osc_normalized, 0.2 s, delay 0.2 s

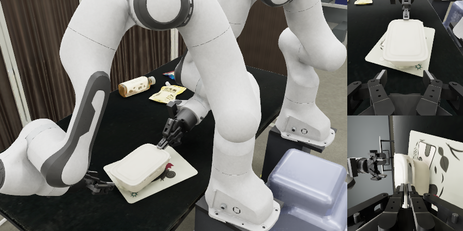R 276 232 70, 2 95 -30, -2 -30 -95, 5. L 281 494 93, -1 -79 -62, -100 1 0, 63. Camera -356 947 781, 54 -66 -53, -78 -63 0

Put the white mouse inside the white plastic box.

[-0.001, 0.002, -0.001, 0.000, 0.000, 0.000, 1.00, 0.000, 0.000, 0.000, 0.000, 0.000, 0.000, -0.49]
